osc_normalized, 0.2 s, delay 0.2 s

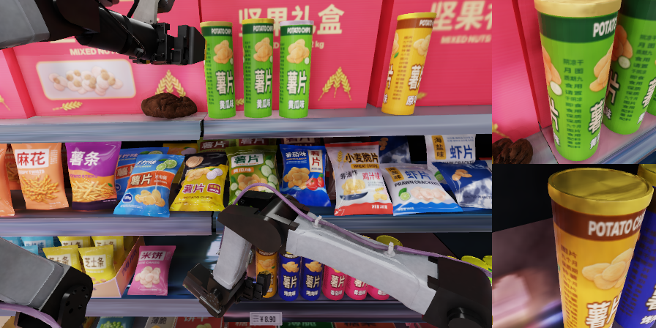R 367 17 -176, 87 -44 -22, -45 -89 1, 93. L 328 139 426, 85 -49 -21, -50 -87 0, 92. Camera -238 -4 427, 92 4 -40, 3 -100 -3

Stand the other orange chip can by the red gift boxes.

[0.078, -0.053, -0.005, 0.004, 0.001, -0.047, -1.00, 0.000, 0.000, 0.000, 0.000, 0.000, 0.000, -1.00]
